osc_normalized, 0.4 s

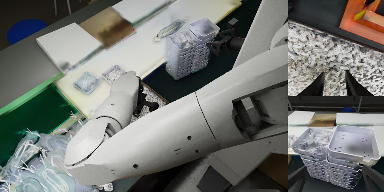R 361 -241 240, 94 1 -35, 1 -100 0, 89. L 426 175 25, -10 -4 -99, -34 94 0, 33. Camera -11 562 980, 41 -40 -82, -70 -71 0

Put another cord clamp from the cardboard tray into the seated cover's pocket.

[0.000, 0.000, 0.000, 0.000, 0.000, 0.000, -0.98, -0.007, 0.001, -0.030, 0.000, 0.000, 0.000, 0.26]
